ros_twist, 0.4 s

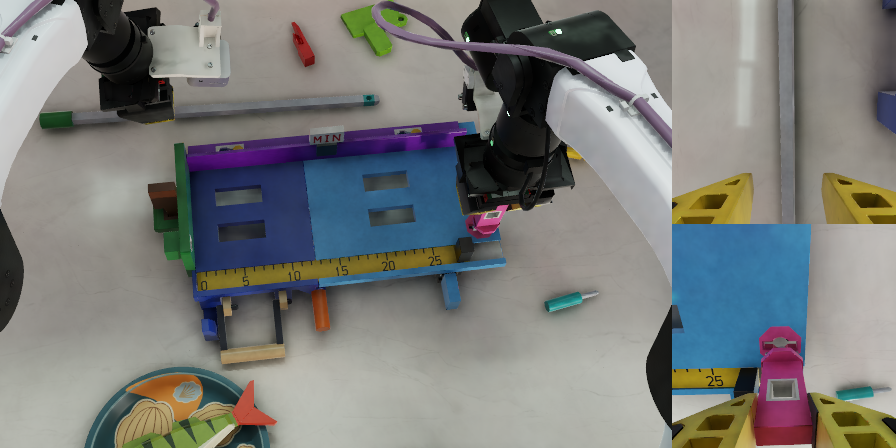R 359 -197 106, -1 0 -100, 11 -99 0, 24. L 513 147 77, 21 -24 -95, -98 -6 -20, 34. Camera 3 2 859, 40 -5 -91, -3 -100 4

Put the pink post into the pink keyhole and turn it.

right_twist: {linear: {x: -0.001, y: 0.001, z: 0.001}, angular: {x: 0.01, y: 0.00, z: 0.00}}
right_gripper: {position: 0.000}
left_twist: {linear: {x: 0.000, y: 0.000, z: 0.000}, angular: {x: 0.00, y: 0.00, z: 0.00}}
left_gripper: {position: 0.034}
